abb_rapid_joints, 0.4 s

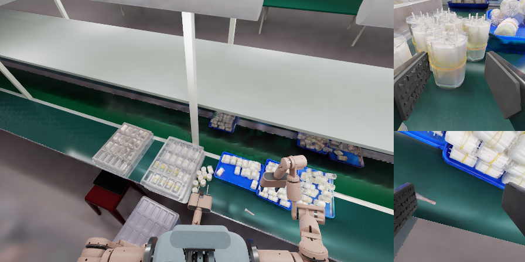R joints -54 65 89 -104 31 139 9, 417 -422 187, -1 -1 -100, -1 -100 1, 82. L joints -87 -111 150 -48 103 54 -110, 497 -14 39, 95 -18 -26, -18 -98 0, 52. Camera -53 -9 1343, 63 3 -77, 2 -100 -3
T_ROB_R: MoveAbsJ [-53.8,64.6,89.4,-103.7,31.0,138.6,9.1], vmax, fine, tool0;
T_ROB_R: g_MoveTo 82.0;
T_ROB_L: MoveAbsJ [-86.8,-110.6,150.3,-48.1,103.0,54.5,-110.0], vmax, fine, tool0;
T_ROB_L: g_MoveTo 51.9;

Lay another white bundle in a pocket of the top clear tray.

T_ROB_L: MoveAbsJ [-88.8,-110.7,148.3,-46.7,103.3,52.8,-110.7], vmax, fine, tool0;
T_ROB_L: g_MoveTo 52.2;
